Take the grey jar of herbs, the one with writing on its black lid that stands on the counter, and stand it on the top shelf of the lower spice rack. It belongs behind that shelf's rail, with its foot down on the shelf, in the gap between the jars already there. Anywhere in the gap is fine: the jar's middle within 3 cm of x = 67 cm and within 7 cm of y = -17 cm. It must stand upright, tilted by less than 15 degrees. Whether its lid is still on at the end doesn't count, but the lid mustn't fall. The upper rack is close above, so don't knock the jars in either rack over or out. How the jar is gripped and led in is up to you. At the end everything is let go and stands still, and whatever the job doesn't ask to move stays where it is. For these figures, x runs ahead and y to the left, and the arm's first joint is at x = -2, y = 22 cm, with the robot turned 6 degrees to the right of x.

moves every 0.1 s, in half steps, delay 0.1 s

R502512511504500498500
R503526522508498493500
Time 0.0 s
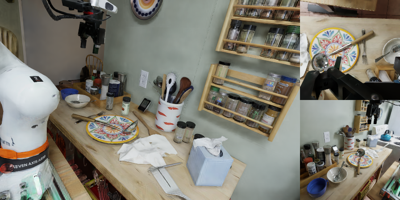C522 R439535440492600499424495565088e394479333

R507558550518498486500
R510586573526496479500
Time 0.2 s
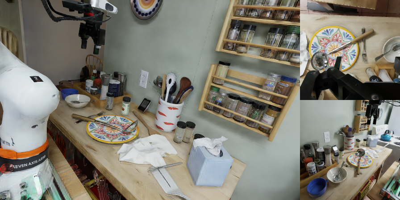C522 R440537442494600501424495564088e394479333

R511616591533494472492
R511634601540494467492
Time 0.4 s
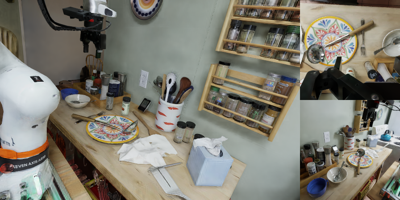C522 R441542448499600507422495563087e393479333

R513642605542494464489
R517644608542496464500
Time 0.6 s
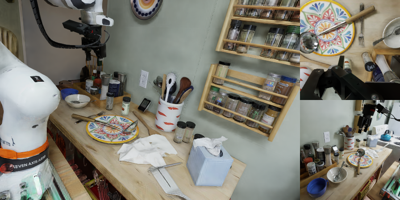C522 R442552457508598517421495561079e392479334

R518644609544496465492
R520644613542496467500
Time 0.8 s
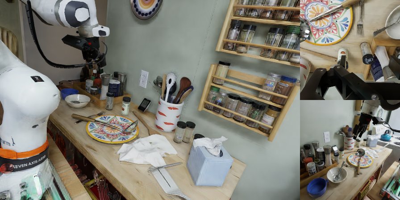C522 R443563465517594529419497559075e392479337

R524640611541496469493
R527638610537496471500
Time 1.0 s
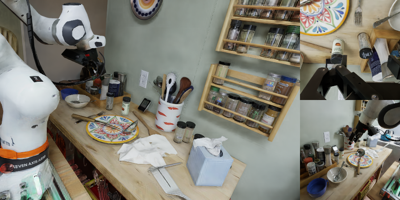C522 R444573473526588540418498557071e392476345

R521622601534496475495
R518606596530496480500e475532716
